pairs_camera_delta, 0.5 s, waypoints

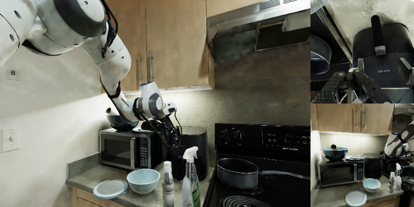R 90 197 807, 38 84 39, -74 2 67, 58. Camera 472, -2 -100 1

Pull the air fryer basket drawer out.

position x=+60 y=+146 z=+101 rotation rx=-1.4 ry=-14.7 rz=+0.7 grip=-1
